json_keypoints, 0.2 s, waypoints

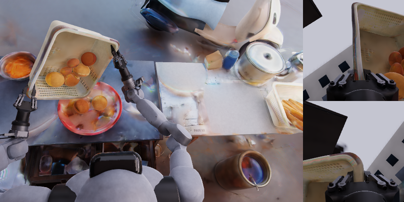R 747 14 334, 70 41 58, 71 -46 -53, 24. L 530 387 289, 91 -19 37, 6 -82 -56, 24. Camera -6 0 1096, 47 -18 -86, -10 -98 16
{"right": {"points": [662.6, -35.5, 264.7, 731.2, 24.1, 346.1, 762.5, 3.8, 322.7]}, "left": {"points": [420.4, 409.2, 245.1, 531.0, 368.6, 276.6, 528.5, 405.0, 301.5]}}

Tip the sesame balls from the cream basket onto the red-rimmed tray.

{"right": {"points": [662.7, -35.5, 264.6, 739.8, 18.6, 339.6, 754.0, 9.4, 329.0]}, "left": {"points": [420.4, 409.3, 245.1, 530.3, 378.6, 283.5, 529.2, 395.1, 294.7]}}
